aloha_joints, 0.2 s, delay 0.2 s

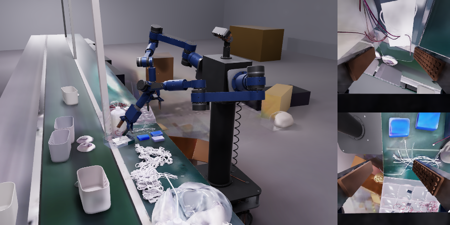R joints 5 35 -105 105 74 -30, 347 -230 140, -1 9 -100, 100 5 -1, 74. L joints -4 104 -28 105 -53 -84, 613 -74 87, 56 -16 -81, -18 93 -31, 72. Camera 938 1677 851, -32 -88 -34, -94 34 0
[-0.067, 1.811, -0.493, 1.841, -0.921, -1.459, 0.95, 0.096, 0.606, -1.827, 1.829, 1.285, -0.531, 0.98]

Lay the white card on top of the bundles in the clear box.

[-0.156, 1.464, -1.095, 1.924, -1.057, -1.724, 0.97, 0.096, 0.606, -1.827, 1.829, 1.285, -0.531, 1.00]
